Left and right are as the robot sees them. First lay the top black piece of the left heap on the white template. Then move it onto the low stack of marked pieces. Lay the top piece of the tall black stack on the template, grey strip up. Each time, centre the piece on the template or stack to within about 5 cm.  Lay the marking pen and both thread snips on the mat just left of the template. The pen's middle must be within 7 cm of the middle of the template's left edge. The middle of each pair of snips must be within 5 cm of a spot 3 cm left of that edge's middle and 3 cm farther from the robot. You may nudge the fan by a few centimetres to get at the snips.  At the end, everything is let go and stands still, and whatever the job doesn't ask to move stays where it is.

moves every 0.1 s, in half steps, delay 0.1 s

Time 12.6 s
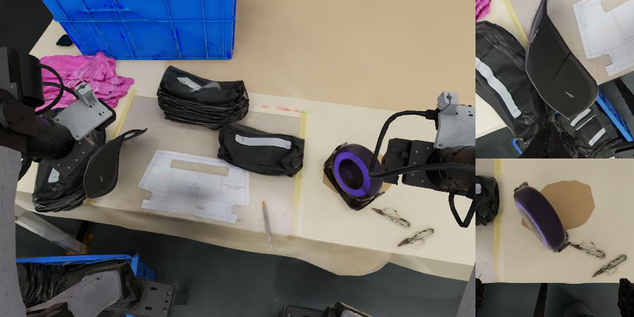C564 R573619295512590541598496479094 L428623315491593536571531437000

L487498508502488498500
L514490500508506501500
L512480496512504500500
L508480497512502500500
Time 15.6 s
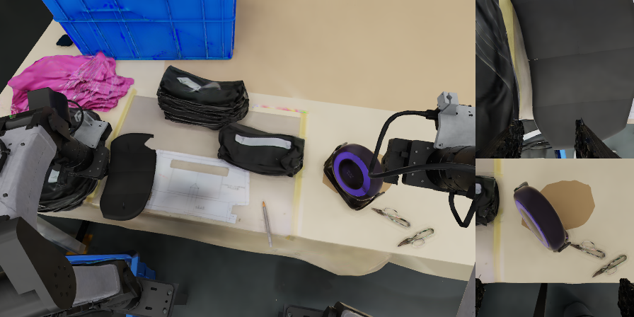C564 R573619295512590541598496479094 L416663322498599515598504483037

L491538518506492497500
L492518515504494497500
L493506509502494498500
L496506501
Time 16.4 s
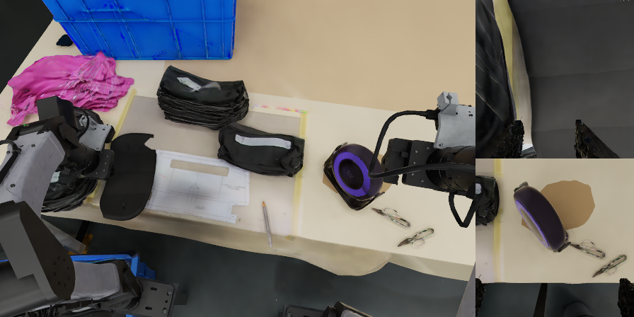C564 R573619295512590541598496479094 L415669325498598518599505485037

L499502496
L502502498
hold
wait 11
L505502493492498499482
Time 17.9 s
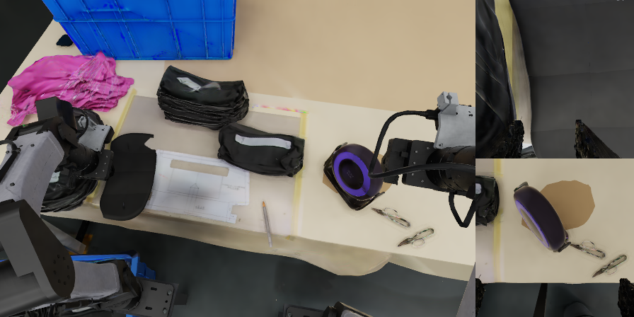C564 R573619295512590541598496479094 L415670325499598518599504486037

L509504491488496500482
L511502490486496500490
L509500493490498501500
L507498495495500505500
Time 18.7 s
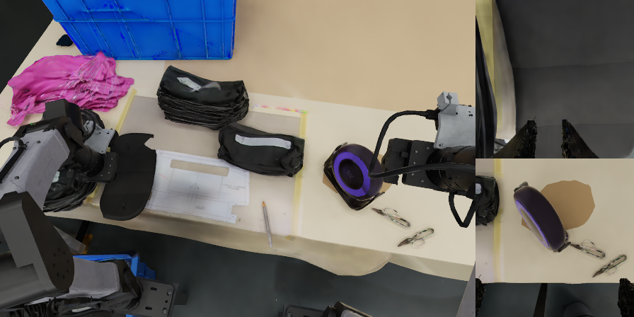C564 R573619295512590541598496479094 L417673323501599511599500489020

L496514503501500506500
L495514507503500506500
L493514509503500506500
L494514511503502508500
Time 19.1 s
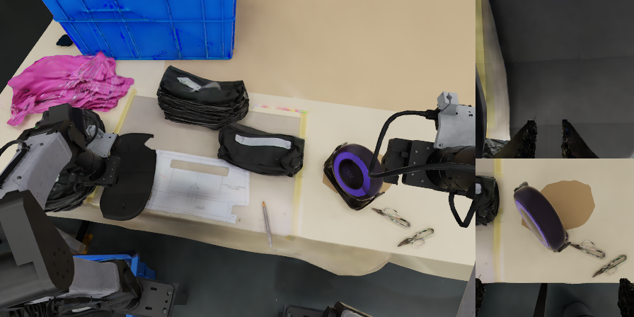C564 R573619295512590541598496479094 L418676321502600509599499489020

L492516511503502508500
L491516509503502508500
L493516509503502508500
L492514511503502508500
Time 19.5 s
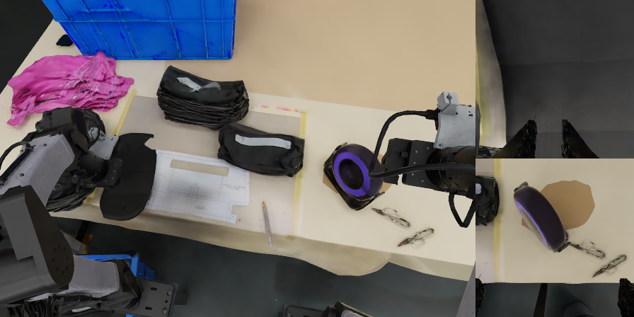C564 R573619295512590541598496479094 L418678321502600509599499489020

L492514511503502508500
L492514511503502508500
L493516509503502508500
L493514509503502508500
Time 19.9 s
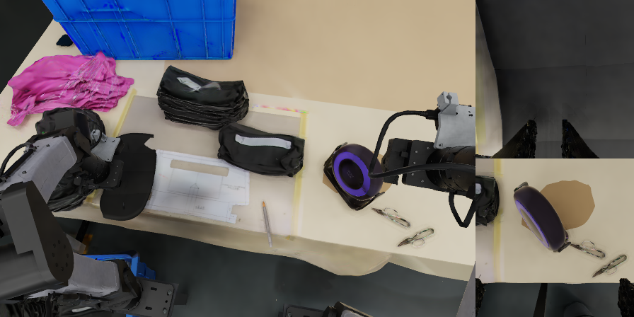C564 R573619295512590541598496479094 L418681321502600509599499489020

L493516509503502508500
L492516511503502508500
L492514511503502508500
L492514511503502508500
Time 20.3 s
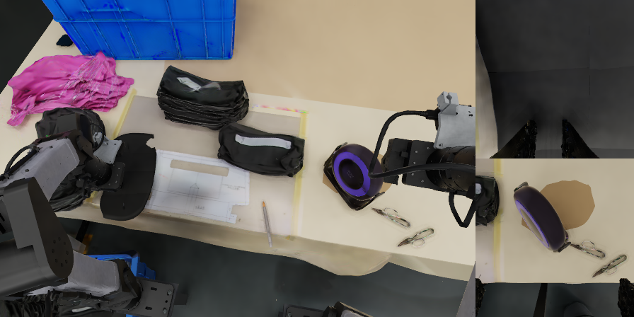C564 R573619295512590541598496479094 L418684321502600509599499489020

L493516509503502508500
L493518509503502506500
L500500500500500500500
hold
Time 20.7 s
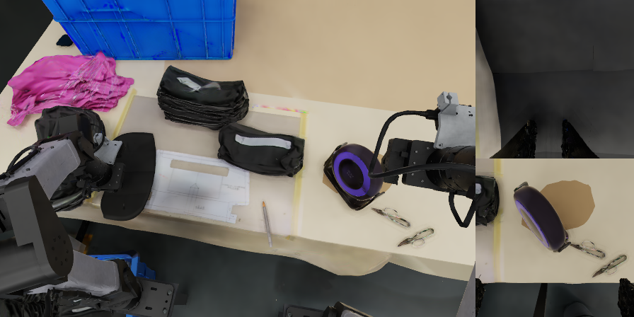C564 R573619295512590541598496479094 L418684321501600510599500489020

hold
L502496502
L501494504
L500492502
L500490502
L500488502
L502486502
L502484502
L500482502
L500480502
L500480502
L507482503502498500500
L510482502502496500500
L516482502502494500500
L518484501502492502500
L522484501500492502500
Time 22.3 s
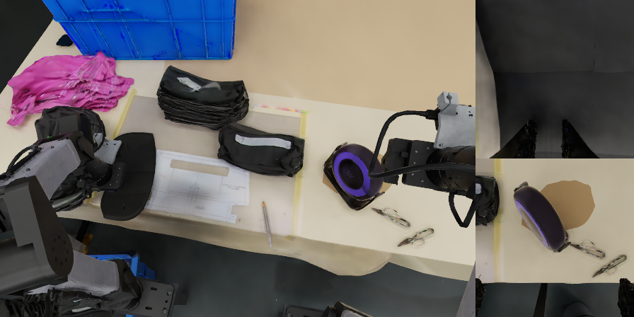C564 R573619295512590541598496479094 L418684321501600510600500492020

L522488499500492502500
L518490497500490502500
L518494495500490502500
L519494495502490502500
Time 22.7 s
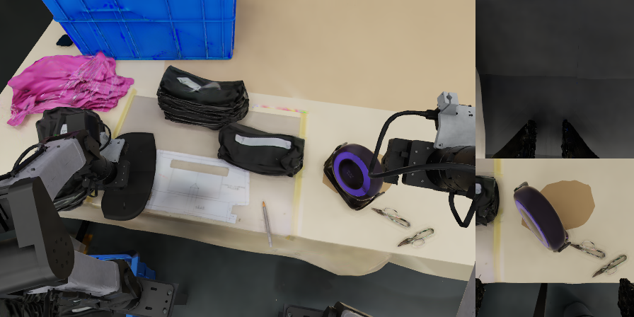C564 R573619295512590541598496479094 L420684322501600509600499496020

L521494495502492502500
L522496497502492502500
L522496497500492502500
L518496497502494502500
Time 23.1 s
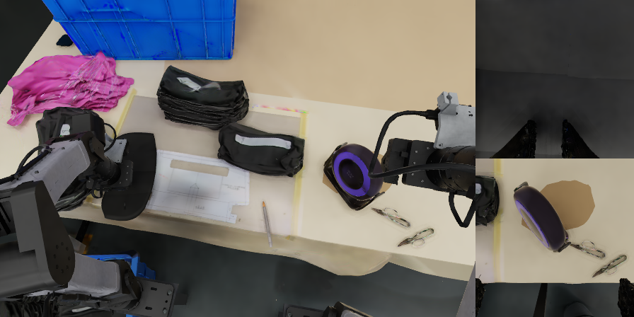C564 R573619295512590541598496479094 L422684322500600510600500501020

L514494498
L510496497
L510496497
L500500500500500500500
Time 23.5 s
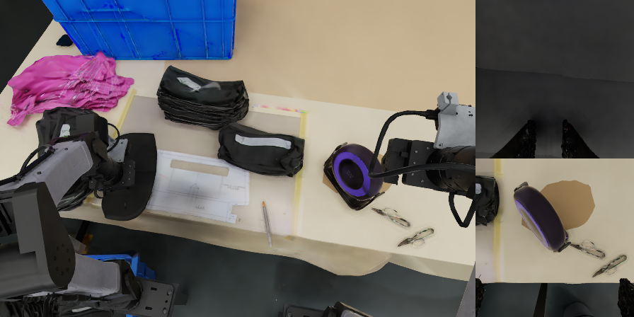C564 R573619295512590541598496479094 L423684322500600510600500504020

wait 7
L500486500
L500472500
L494456499500502502506
L488442500503502504506
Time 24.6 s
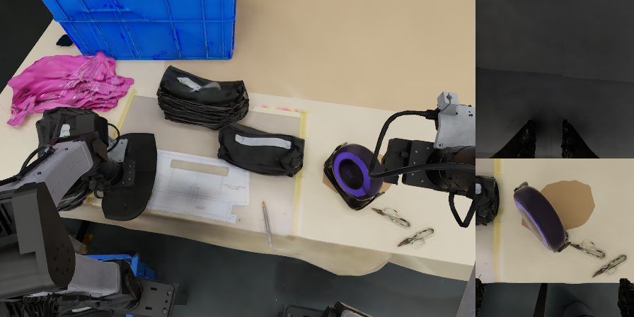C564 R573619295512590541598496479094 L423684321500600509600500504021

L481436505507504505512
L473436510509504509508
L475450508507504507505
L481464507505504507500
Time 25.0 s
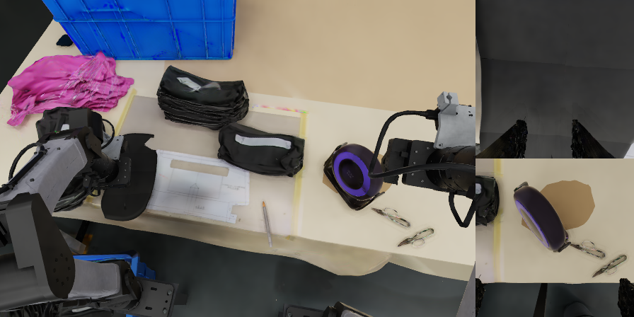C564 R573619295512590541598496479094 L422678321499600509600500503033

L485472506505502505500
L485474508505502507500
L486474512507502507500
L486474512507502507500
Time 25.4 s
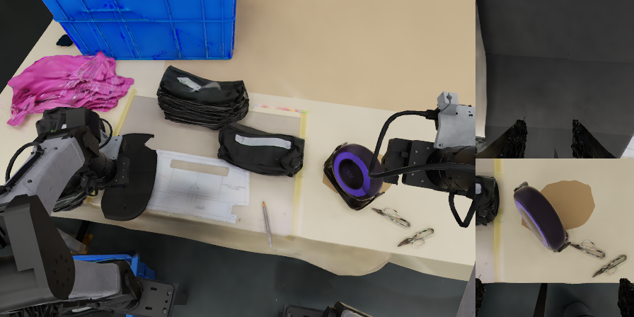C564 R573619295512590541598496479094 L422678320500600508600500502033

L488476512507500505500
L489484508505500505500
L492494503
hold
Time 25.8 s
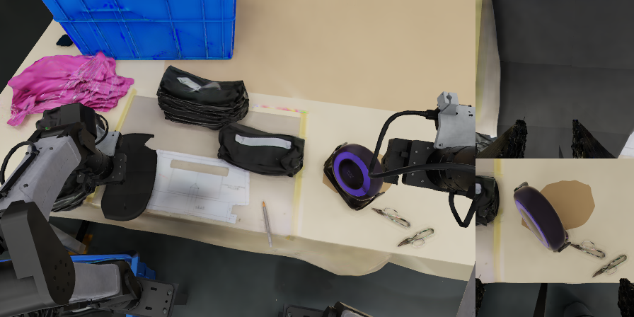C564 R573619295512590541598496479094 L421674322498599512600502502033

hold
hold
hold
L482508499501512518496
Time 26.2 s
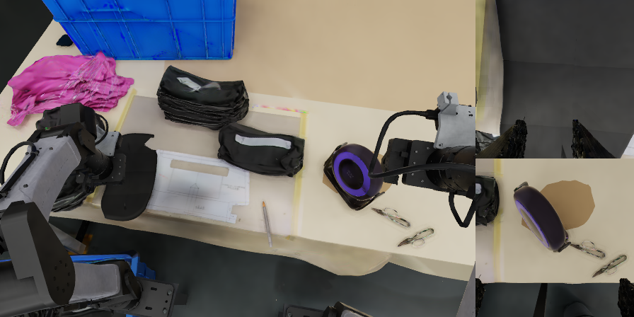C564 R573619295512590541598496479094 L420674322497599512600503502033

L464516499502522538500
L458528500502526540495
L460538500501522536500
L469540509502516524500
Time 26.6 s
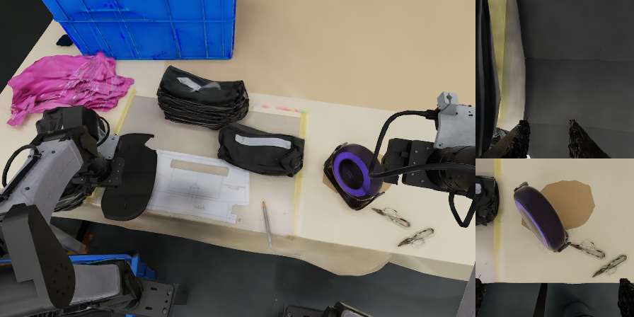C564 R573619295512590541598496479094 L416676320485598511599516494029

L478540513502510516500
L486542514503506510500
L493548509501504504500
L496542503
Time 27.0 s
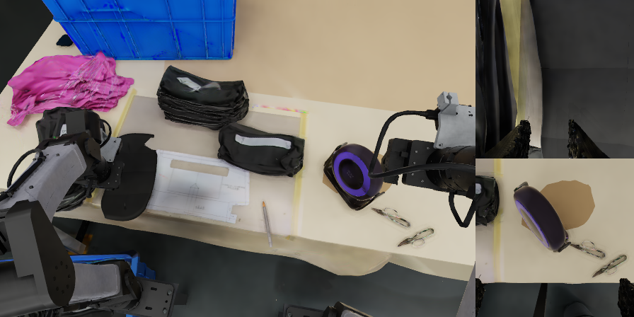C564 R573619295512590541598496479094 L413678322477596514596524489028

L498532502
L498526500
L500526498
L499526496
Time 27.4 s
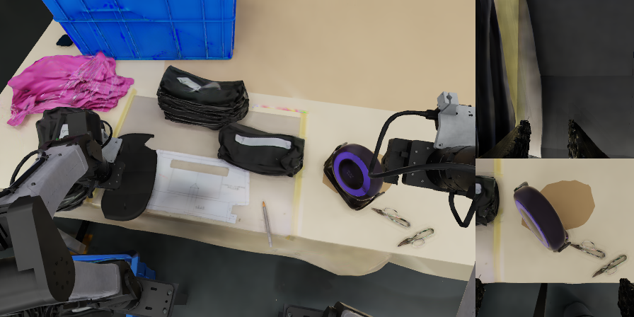C564 R573619295512590541598496479094 L413679323477596515596525488028

L501526494
L501522494
L500514498
L498504502
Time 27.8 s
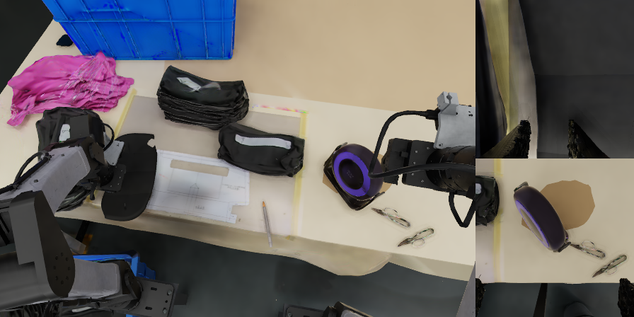C564 R573619295512590541598496479094 L413682322477596514596524488028

hold
hold
hold
hold
